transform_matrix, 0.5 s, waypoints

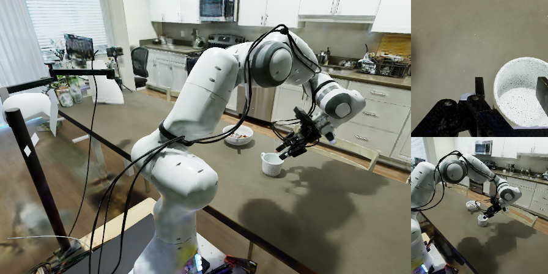R 534 -41 123, -45 55 -70, 77 64 1, 54. Camera -276 -360 640, 65 59 -48, 67 -74 0
matrix: -0.451 0.770 -0.452 0.534 0.536 0.638 0.553 -0.041 0.714 0.007 -0.700 0.123; gripper: 0.054

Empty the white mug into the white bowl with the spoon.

matrix: -0.446 0.770 -0.456 0.547 0.549 0.638 0.540 -0.065 0.707 -0.009 -0.707 0.180; gripper: 0.061
